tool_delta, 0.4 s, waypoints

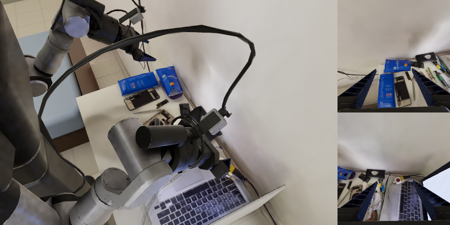R 127 537 279, 65 60 46, 56 3 -83, 103. L -69 537 674, 77 59 25, 30 1 -95, 103. Camera 761, 0 81 58, 100 0 0

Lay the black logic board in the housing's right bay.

L477524509505483492474
